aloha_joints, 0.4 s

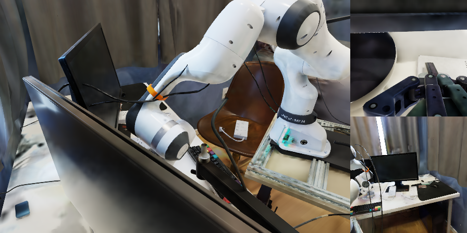R joints 72 49 -10 -98 155 152 22, 330 683 41, 22 82 -53, 97 -25 3, 0. Camera -25 877 588, 48 -71 -51, -83 -56 0
[1.264, 0.848, -0.178, -1.718, 2.711, 2.661, 0.379, 0.00]

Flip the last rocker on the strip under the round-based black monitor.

[1.264, 0.896, -0.184, -1.704, 2.734, 2.618, 0.358, 0.01]
